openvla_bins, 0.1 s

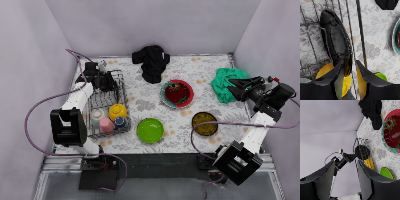R 369 -75 790, -45 -66 60, 15 61 78, 42. L -198 -71 992, 37 -12 92, 88 -27 -39, 21. Camera 960, -3 -51 -86

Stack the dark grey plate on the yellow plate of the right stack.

128 128 128 128 128 128 120 128 128 128 128 128 128 57
